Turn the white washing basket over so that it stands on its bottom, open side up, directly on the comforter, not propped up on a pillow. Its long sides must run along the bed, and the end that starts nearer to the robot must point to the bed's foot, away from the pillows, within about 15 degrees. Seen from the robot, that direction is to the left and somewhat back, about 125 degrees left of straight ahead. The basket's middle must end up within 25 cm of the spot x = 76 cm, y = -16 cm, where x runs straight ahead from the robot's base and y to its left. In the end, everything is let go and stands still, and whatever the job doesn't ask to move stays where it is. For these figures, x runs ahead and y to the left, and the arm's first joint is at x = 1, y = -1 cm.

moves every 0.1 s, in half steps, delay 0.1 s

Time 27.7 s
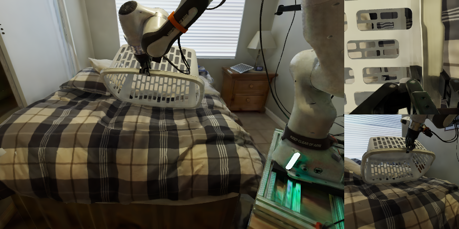C527 R470554475510578561484562423022e564462384

R516418491462522505490
R517422493462524505490
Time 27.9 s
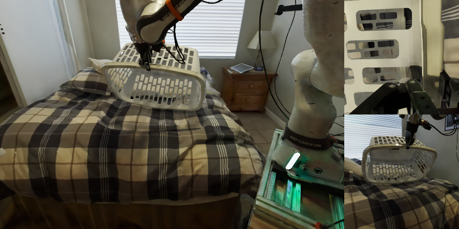C527 R471548476511584553478554418022e565461386

R518426492463526507490
R518426492461526508490
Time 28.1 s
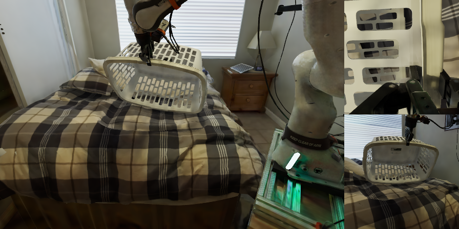C527 R472543477511589544471545415022e566461388

R517426493462526510490
R516428496464526509490
